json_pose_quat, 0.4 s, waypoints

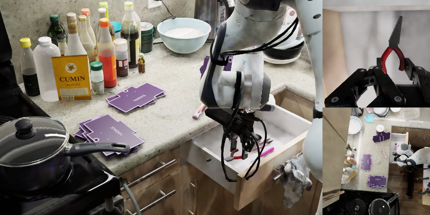R 444 -213 -75, -2 -1 -100, 100 0 -2, 43. Camera -243 638 764, 66 -52 -54, -62 -78 0
{"arm": {"position": [0.444, -0.213, -0.075], "rotation": [0.005, -0.706, -0.708, 0.009], "gripper": 0.043}}

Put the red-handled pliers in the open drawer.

{"arm": {"position": [0.452, -0.219, -0.100], "rotation": [-0.001, -0.704, -0.710, 0.001], "gripper": 0.002}}
